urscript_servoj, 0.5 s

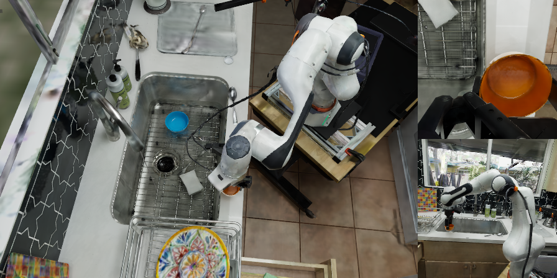R joints -21 15 28 -106 -8 121 -33, 619 50 310, 0 0 -100, -68 74 0, 74. Camera 951 300 1492, -31 -34 -89, -75 66 0
servoj([-0.3658, 0.2634, 0.4856, -1.8554, -0.1406, 2.1109, -0.5813])
rq_move(39)

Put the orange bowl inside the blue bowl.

servoj([-0.4598, 0.2345, 0.4414, -1.9062, -0.1073, 2.1399, -0.7358])
rq_move(155)
